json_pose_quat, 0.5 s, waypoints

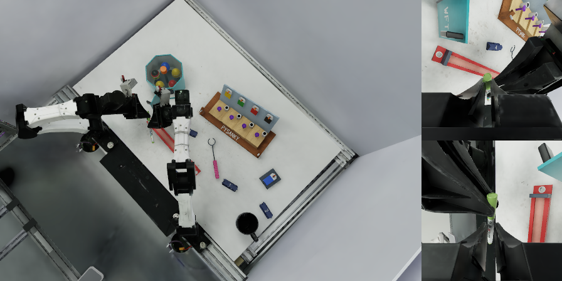R 195 121 153, -54 67 -51, 67 -2 -74, 9. L 206 161 168, 69 -31 -66, 37 -63 69, 9. Camera 116 -321 1487, 15 16 -98, 72 -70 0
{"right": {"position": [0.195, 0.121, 0.153], "rotation": [0.494, -0.714, -0.494, 0.039], "gripper": 0.009}, "left": {"position": [0.206, 0.161, 0.168], "rotation": [0.294, 0.853, 0.317, 0.293], "gripper": 0.009}}

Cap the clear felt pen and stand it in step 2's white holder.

{"right": {"position": [0.191, 0.117, 0.154], "rotation": [0.497, -0.707, -0.502, 0.044], "gripper": 0.000}, "left": {"position": [0.202, 0.158, 0.172], "rotation": [0.296, 0.859, 0.312, 0.279], "gripper": 0.030}}
